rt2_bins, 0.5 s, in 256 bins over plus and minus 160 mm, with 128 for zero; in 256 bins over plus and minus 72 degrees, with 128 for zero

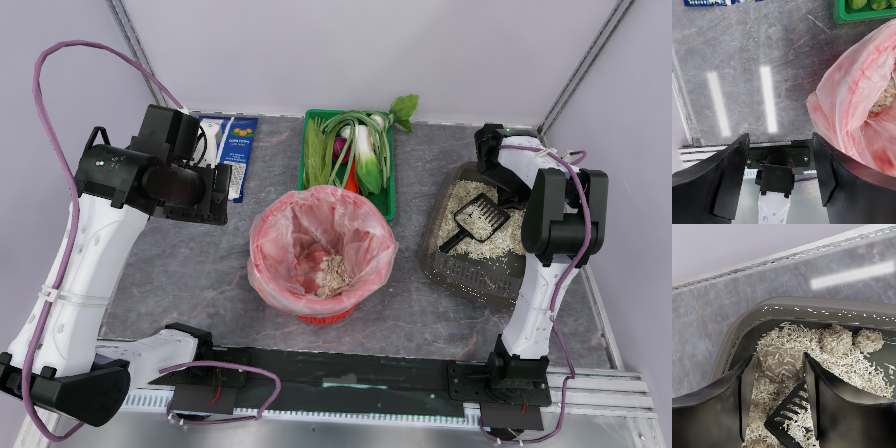R 418 -407 91, 3 -82 -57, -97 11 -21, 47. L 207 267 276, 52 -3 -86, -8 -100 -1, 62. Camera -150 32 848, 52 1 -85, 5 -100 2

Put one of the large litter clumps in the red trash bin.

0 83 212 180 141 128 200 130 128 128 128 128 128 128 59
